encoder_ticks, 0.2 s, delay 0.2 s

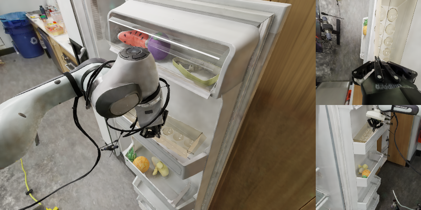R joints -13 20 7 -69 0 99 72, 700 -78 402, 17 3 -98, 96 20 18, 3. Camera 438 -421 915, 47 60 -65, 77 -64 -3
1900,2275,2131,1265,2049,3180,2868,3

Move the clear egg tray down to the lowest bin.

1891,2210,2132,1183,2069,3267,2879,0
